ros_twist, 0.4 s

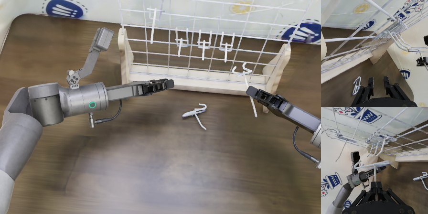R 503 -102 222, 52 84 -14, 28 -32 -91, 3. L 546 65 146, 41 -88 -23, -46 -42 78, 21. Camera 131 36 905, 42 4 -90, 10 -100 0

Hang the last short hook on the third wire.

right_twist: {linear: {x: 0.037, y: -0.006, z: 0.123}, angular: {x: 0.65, y: 0.58, z: -0.42}}
right_gripper: {position: 0.000}
left_twist: {linear: {x: -0.023, y: -0.024, z: -0.071}, angular: {x: 0.69, y: -0.62, z: -0.36}}
left_gripper: {position: 0.021}
